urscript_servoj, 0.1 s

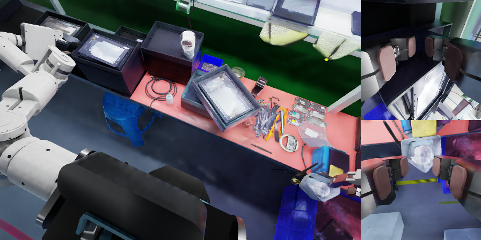R joints 147 -41 65 94 67 -127 -150, 397 -658 172, 0 0 -100, -13 -99 0, 58. L joints -141 -59 30 -70 -16 113 -31, 572 812 183, 67 -25 -70, 72 0 70, 31. Camera 71 -46 1025, 35 16 -92, 41 -91 0
servoj([2.5584, -0.7087, 1.1378, 1.6420, 1.1654, -2.2158, -2.6174]) # right
rq_move(108) # right
servoj([-2.4615, -1.0370, 0.5174, -1.2139, -0.2816, 1.9646, -0.5357]) # left
rq_move(178) # left

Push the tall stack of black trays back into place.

servoj([-2.4599, -1.0354, 0.5101, -1.2122, -0.2872, 1.9711, -0.5324]) # left
rq_move(179) # left
